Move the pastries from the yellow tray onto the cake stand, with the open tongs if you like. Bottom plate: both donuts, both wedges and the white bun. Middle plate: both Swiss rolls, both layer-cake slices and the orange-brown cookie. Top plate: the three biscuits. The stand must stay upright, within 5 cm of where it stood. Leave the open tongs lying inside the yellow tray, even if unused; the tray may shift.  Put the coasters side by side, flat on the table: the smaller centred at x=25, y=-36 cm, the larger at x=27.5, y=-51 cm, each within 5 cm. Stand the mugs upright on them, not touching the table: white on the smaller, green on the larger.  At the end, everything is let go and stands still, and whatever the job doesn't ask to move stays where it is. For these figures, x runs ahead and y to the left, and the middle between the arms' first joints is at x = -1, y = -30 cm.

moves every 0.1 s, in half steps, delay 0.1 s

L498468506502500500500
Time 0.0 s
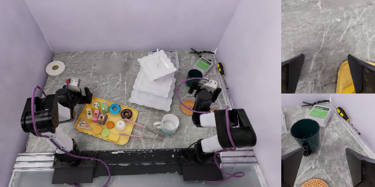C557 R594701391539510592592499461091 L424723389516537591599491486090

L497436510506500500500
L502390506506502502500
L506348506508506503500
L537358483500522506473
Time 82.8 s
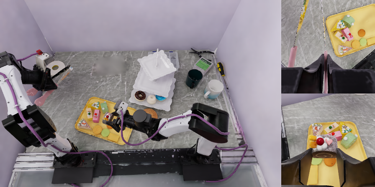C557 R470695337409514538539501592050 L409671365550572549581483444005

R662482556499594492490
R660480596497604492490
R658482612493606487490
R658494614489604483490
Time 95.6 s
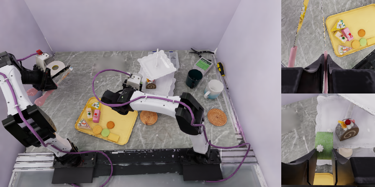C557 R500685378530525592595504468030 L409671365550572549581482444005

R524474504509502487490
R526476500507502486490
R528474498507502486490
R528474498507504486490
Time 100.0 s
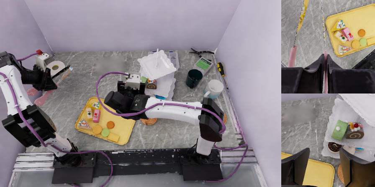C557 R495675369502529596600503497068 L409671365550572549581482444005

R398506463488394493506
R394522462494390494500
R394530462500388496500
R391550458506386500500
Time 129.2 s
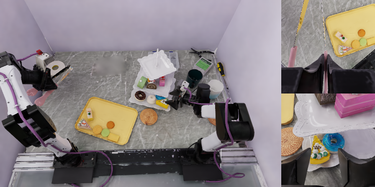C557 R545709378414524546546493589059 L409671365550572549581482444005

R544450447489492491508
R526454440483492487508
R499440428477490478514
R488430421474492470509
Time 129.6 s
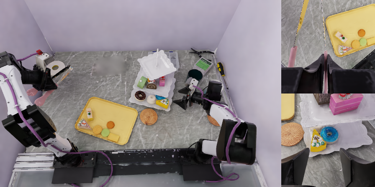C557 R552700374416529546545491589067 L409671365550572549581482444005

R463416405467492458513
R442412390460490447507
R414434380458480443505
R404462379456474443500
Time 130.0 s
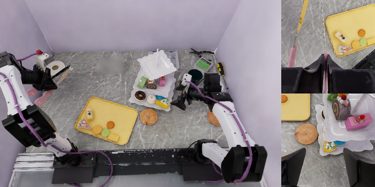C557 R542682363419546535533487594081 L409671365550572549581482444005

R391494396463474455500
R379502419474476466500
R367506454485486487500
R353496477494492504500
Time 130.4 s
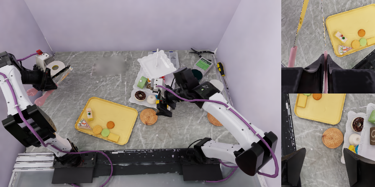C557 R521680345425566507507497600081 L409671365550572549581482444005

R341488507500498522500
R326484528506498534500
R316490545507494543500
R312494553507488549500
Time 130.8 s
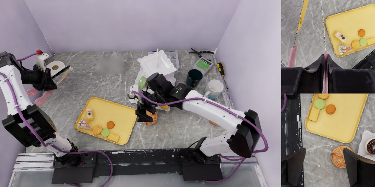C557 R499686341424565497499504600081 L409671365550572549581482444005

R309496559506482553500
R309496557506474559500
R311494557504468560500
R314494555504464560500
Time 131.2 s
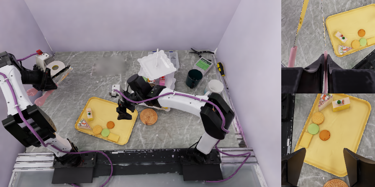C557 R474697348416554491492505600081 L409671365550572549581482444005

R322496549502464560500
R330500544500462558500
R363502530501468548500
R390500518501472540500
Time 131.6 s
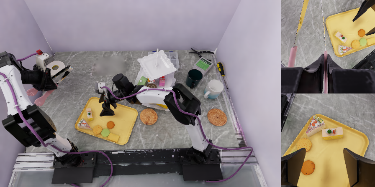C557 R449708357409535477478506597081 L409671365550572549581482444005

R432502501502480528500
R458506493503486520500
R476496492503492516500
R484484497503494512500
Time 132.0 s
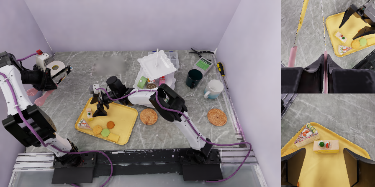C557 R439715358408527470470505595081 L409671365550572549581482444005

R488478499503496510500
R492478499501496508500
R494480500502496506500
R494482500502496506500
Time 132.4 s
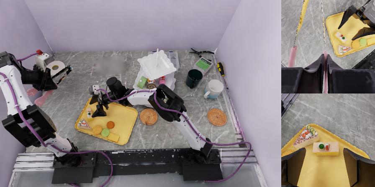C557 R438714358408525470469503595081 L409671365550572549581482444005

R494484500502496506500
R494484502
R494486504
R496492504
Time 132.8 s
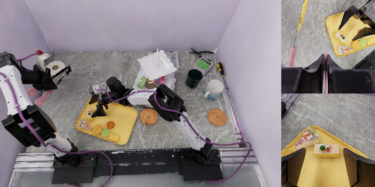C557 R438713357408523468468502595081 L409671365550572549581482444005

hold
R502504502
R502506502
R502506502
R502506502
R502504500
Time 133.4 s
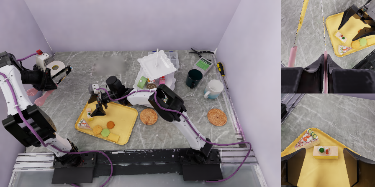C557 R437712358408522468467501594081 L409671365550572549581482444005

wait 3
R496522500498504498500
R490544499498504496500
R486562499498506498500
R484570499
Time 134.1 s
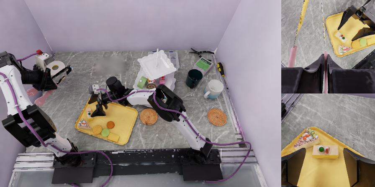C557 R437715358408522468467503595081 L409671365550572549581482444005

R482552497504504502500
R482530499506504506500
R484506503507504509500
R486494505508504507500
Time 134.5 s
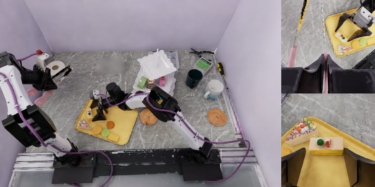C557 R436725356408524468468505595081 L409671365550572549581482444005

R488492505506504504500
R490494503504504504500
R490494503504504504500
R492494503504504502500
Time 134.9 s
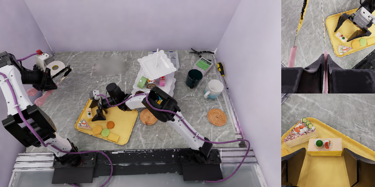C557 R436725357408522468468503595081 L409671365550572549581482444005

R494496502
R496498500
hold
hold
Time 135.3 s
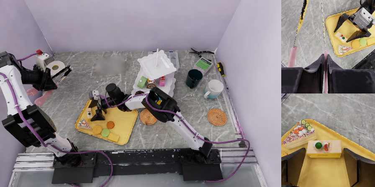C557 R435725357407522470470502595081 L409671365550572549581482444005

hold
hold
R500498502500498502460
R500498502500498502460
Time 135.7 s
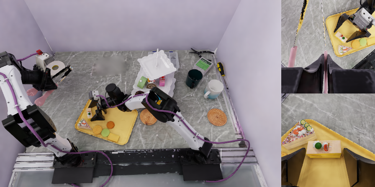C557 R435725357407522470470502595076 L409671365550572549581482444005

R500498502500498502460
R502500500500498500460
R502502500500498500460
R502502500500498500460
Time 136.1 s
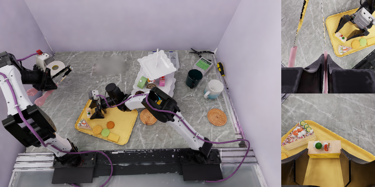C557 R434724357407522470470502595062 L409671365550572549581482444005

hold
hold
R504464500
R506424502502500502490
R541400493503506492490
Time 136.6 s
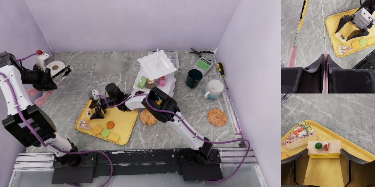C557 R435724357407522470469502595062 L409671365550572549581482444005

R575374485505510486490
R618362476507518480490
R640370474512524477490
R654406471512528469490
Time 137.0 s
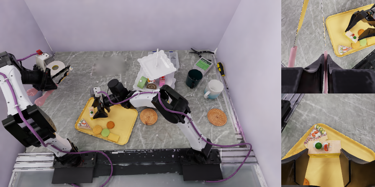C557 R444709352408527471471504596062 L409671365550572549581482444005

R665442470509532461490
R671466468507534454490
R677478467505534452490
R680480473503536452490
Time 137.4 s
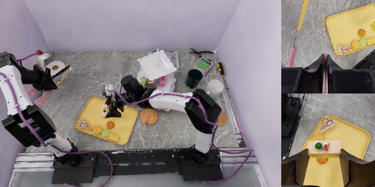C557 R465693346409539484483501599062 L409671365550572549581482444005

R684484477501538452490
R690492485499540454490
R695500488495540454490
R699510498493542455490
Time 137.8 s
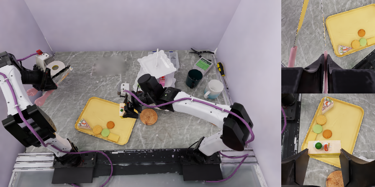C557 R488682343414551499499499600062 L409671365550572549581482444005

R700516506491542459490
R697526518490542465490
R695532526488540471490
R684530537490540477490
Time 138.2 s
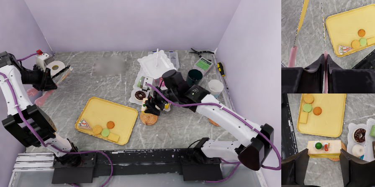C557 R514677348422560518521498598062 L409671365550572549581482444005

R674526540491534485490
R657526549492528495490
R644522558494524504490
R625516577503516516490
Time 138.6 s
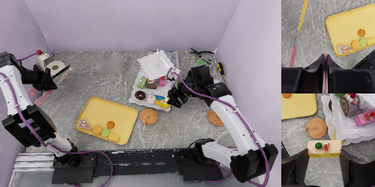C557 R543678360433564537547498588062 L409671365550572549581482444005

R606512594512508525490
R574496614523492538490
R547478632537476547490
R506462643542456557490
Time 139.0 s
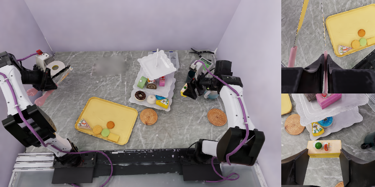C557 R563683377432557546558504581062 L409671365550572549581482444005

R480454643546444563490
R444464604536440555490
R425476563529442544490
R419486516518452529490
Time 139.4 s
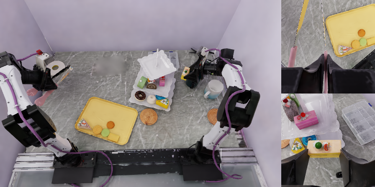C557 R564683401413532537540503592062 L409671365550572549581482444005

R418488492511458521490
R443492478503472514490
R468490474497484512490
R482490471493492512490
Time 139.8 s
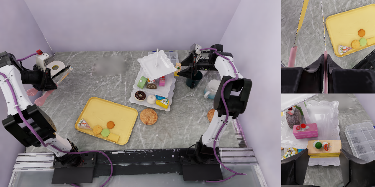C557 R555683406406524522522495597062 L409671365550572549581482444005

R486488473491494511490
R486488477491496509490
R488490477491496509490
R480498476491498507490
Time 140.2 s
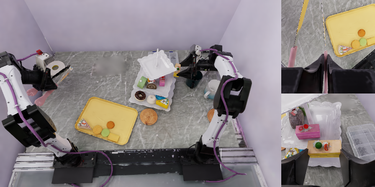C557 R554682404405523521520496598062 L409671365550572549581482444005

R474506474494498506490
R463520483
R458522493
R461516507
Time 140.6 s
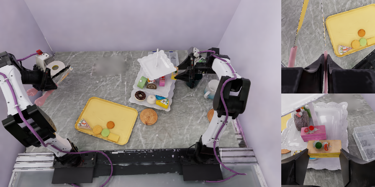C557 R550685401404521518519502598062 L409671365550572549581482444005

R469512514
R481510519506504498490
R487512519504504498490
R493508514504504498490
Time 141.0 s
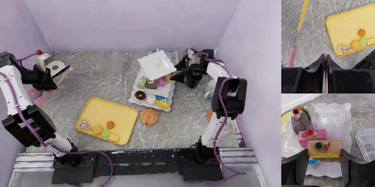C557 R545689402403520517518501598062 L409671365550572549581482444005

R495506510
R498508504
R500508500
R498510498
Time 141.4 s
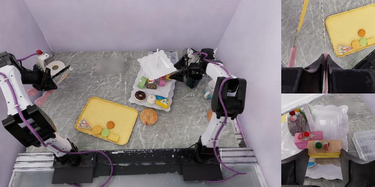C557 R544688404403519518518499598062 L409671365550572549581482444005

R498510496
R498508498498504496517
R500502500500502496517
R502500502500504496516
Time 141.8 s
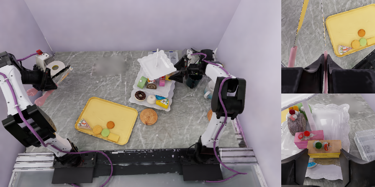C557 R544690403403519518518501598069 L409671365550572549581482444005

R504496502
R504498502
R504498502
hold
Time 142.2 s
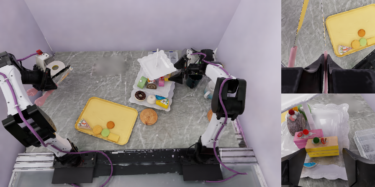C557 R544689404404520519519500598078 L409671365550572549581482444005

R502504500
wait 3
R502486504502500500500
R503468510504500500500
R513456509
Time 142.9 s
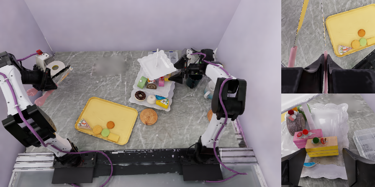C557 R544689404404521519520500598078 L409671365550572549581482444005

R521446510508500501500
R540454505504500500500
R552470496498500502500
R563472490
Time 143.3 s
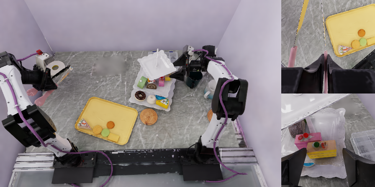C557 R546683405404521520520497598078 L409671365550572549581482444005

R563480482492500505500
R560470450490498499489
R560452422492498493489
R539456372487502479472
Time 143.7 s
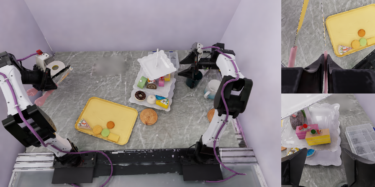C557 R557679404405524522521496598071 L409671365550572549581482444005

R522470333480504465480
R473478310481502459484
R437478317487498457500
R398498352484494467500
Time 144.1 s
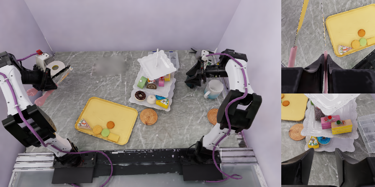C557 R559673381411539522522496597047 L409671365550572549581482444005

R380516389484494477500
R371528427483498487500
R367530450487504491500
R358528468490512497500
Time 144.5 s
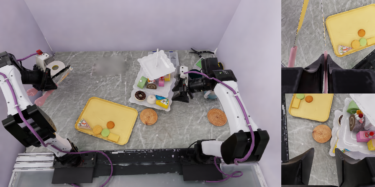C557 R536674355415552508509498600046 L409671365550572549581482444005

R349522479496516502500
R340530491498524504500
R333536502498530506500
R329538510501534508500
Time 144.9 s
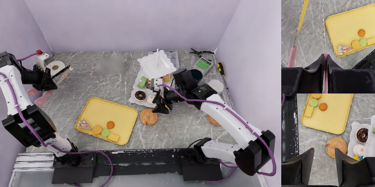C557 R515680345416555504505501600046 L409671365550572549581482444005

R324538516503538512500
R318524519507538521500
R312510523510536529500
R312510525512534535500
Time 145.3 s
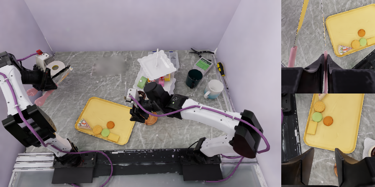C557 R491690339418556509512502599046 L409671365550572549581482444005

R310508525513532539500
R304500526515528545500
R300494528516524551500
R305496528516522553500
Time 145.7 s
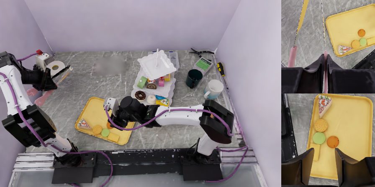C557 R467702336416552516520501598046 L409671365550572549581482444005

R314498527514520551500
R346500523513518547500
R372498521511516541500
R418496522510514535500
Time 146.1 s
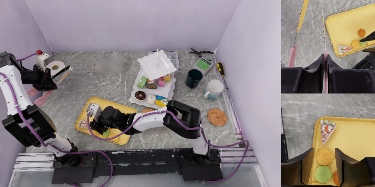C557 R444712337411540523525500597046 L409671365550572549581482444005

R444496522508510527500
R465484520506508523500
R471476518505508520500
R475472516505506518500
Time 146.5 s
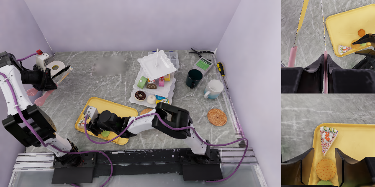C557 R438716338410534526527499596046 L409671365550572549581482444005

R477474514503506516500
R479480513503506512500
R479482513503506512500
R481484511503504510500
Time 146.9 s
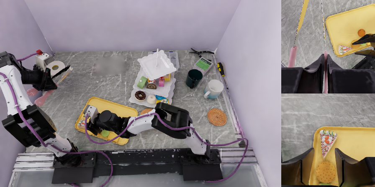C557 R437714338409531527528499596046 L409671365550572549581482444005

R485486509501504508500
R492488503
R496492502
hold
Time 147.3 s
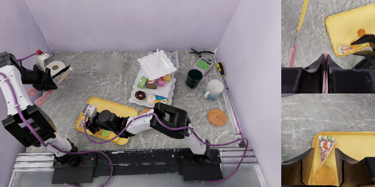C557 R435713340408527529530500595046 L409671365550572549581482444005

hold
R502504498
R502504498
R502504498
R502504498
R502504498
R502504498
R502504498
R502504498
R502504498
R502504498
R502504498
R502504498
R502504498
R496526500500500502500
R490550501502500504500
R486564503501500508500
R486566503503500510500
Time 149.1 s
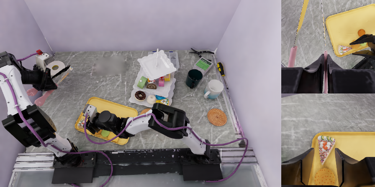C557 R435716340408527529530500595046 L409671365550572549581482444005

R484538503505500516500
R482508505505500520500
R482486505505500520500
R486480503505500516500
